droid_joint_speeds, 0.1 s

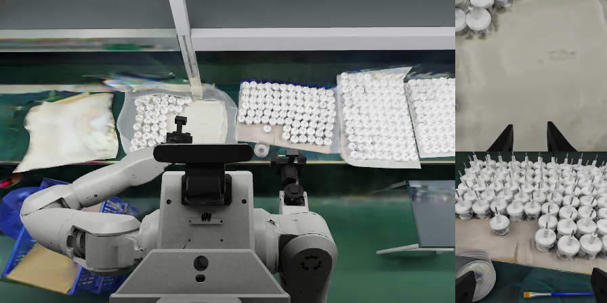R joints 43 -5 -6 133 -7 -25 1, 365 -270 125, 91 -1 -42, -1 -100 0, 89. L joints 20 56 -58 -127 85 25 -59, 449 139 108, 64 -12 -76, -19 -98 0, 26. Camera -31 -48 1257, 34 1 -94, -1 -100 -1

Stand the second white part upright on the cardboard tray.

[0.00, 0.00, 0.00, 0.00, 0.00, 0.00, 0.00, 0.01, -0.15, 0.32, 0.12, -0.08, 0.09, -0.27, 0.02, 0.70]
